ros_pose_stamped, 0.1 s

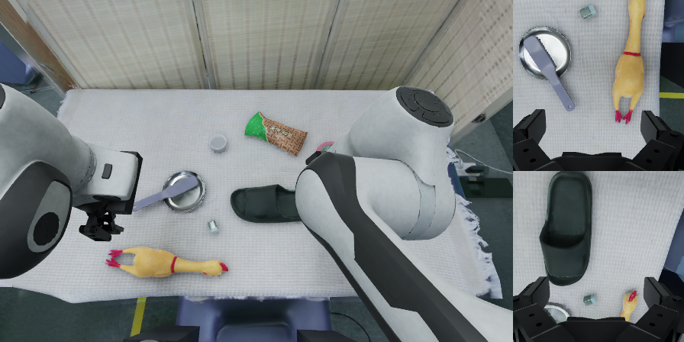R 380 -127 262, -4 21 -98, -99 -14 1, 85. L 339 249 309, 3 1 -100, -100 0 -3, 85. Camera 194 -10 832, 40 0 -92, 3 -100 1
right_pose: {position: {x: 0.3801, y: -0.1271, z: 0.2615}, orientation: {x: -0.749, y: 0.654, z: 0.084, w: 0.069}}
right_gripper: {position: 0.0850}
left_pose: {position: {x: 0.3392, y: 0.2485, z: 0.3091}, orientation: {x: -0.706, y: 0.708, z: -0.005, w: 0.014}}
left_gripper: {position: 0.0849}

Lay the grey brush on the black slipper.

right_pose: {position: {x: 0.4053, y: -0.0813, z: 0.2413}, orientation: {x: -0.764, y: 0.628, z: 0.124, w: 0.085}}
